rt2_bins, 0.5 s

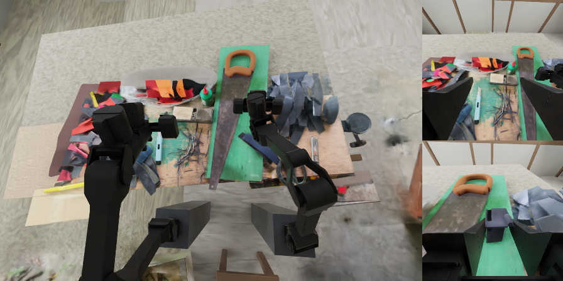R 532 -106 50, 85 -6 -53, -6 -100 3, 36. L 355 234 284, 78 1 -63, 3 -100 2, 85. Camera 144 0 778, 26 11 -96, 4 -99 -10

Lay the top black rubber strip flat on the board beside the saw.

0 104 129 122 131 179 128 165 128 128 128 128 128 128 2
